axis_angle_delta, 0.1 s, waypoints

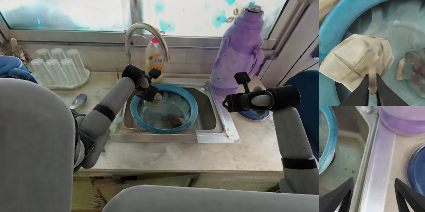R 548 -228 266, 65 17 -74, 24 -97 -1, 55. L 621 111 208, 46 -27 -85, -51 -86 0, 9. Base. Camera 65 61 725, 70 1 -72, 5 -100 3

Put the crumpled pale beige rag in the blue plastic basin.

right position: 0.0 0.0 0.0; rotation: 0.61 -0.80 0.01 0.3; gripper: 5.5
left position: 0.4 -2.6 -3.6; rotation: 0.32 0.51 0.80 4.0; gripper: 0.0
base: 0.0 0.0 0.0
